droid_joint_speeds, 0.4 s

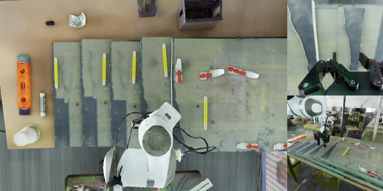R joints -3 2 0 -143 -1 144 -5, 461 -33 115, -3 -1 -100, -2 100 -1, 60. Camera 614 9 1046, -6 -1 -100, 2 -100 1

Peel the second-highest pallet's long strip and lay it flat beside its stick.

[-0.01, 0.06, 0.00, -0.03, 0.01, 0.10, -0.01, 0.32]
